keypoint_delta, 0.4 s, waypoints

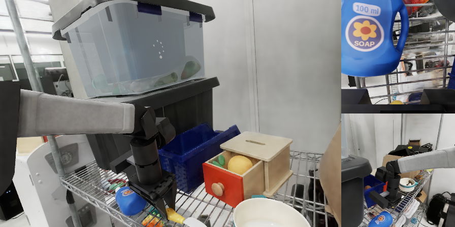R -54 330 389, -2 99 16, 66 -11 74, 22. Camera 345, -3 21 98, 99 15 0

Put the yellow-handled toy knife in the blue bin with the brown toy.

R494463465511491551484492517
